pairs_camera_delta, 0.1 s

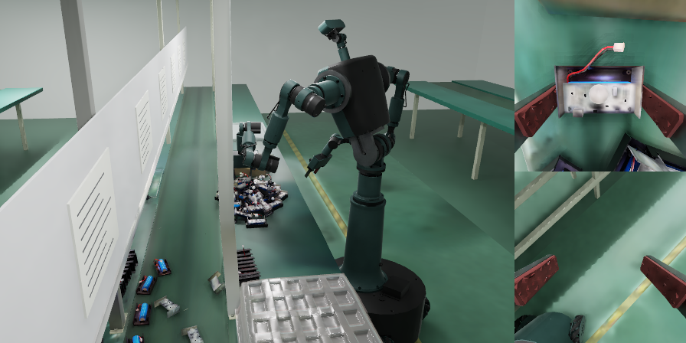R 316 11 2656, -42 70 57, 63 -22 74, 86. L -72 28 2226, 0 82 58, 100 -2 2, 70. Base. Camera 822, 0 -94 -34

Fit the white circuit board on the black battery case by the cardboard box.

L: position x=+0 y=+1 z=+0 rotation rx=-0.2 ry=-0.3 rz=+0.1 grip=+16 | base forward=+0 left=+0 turn_left=+0.0
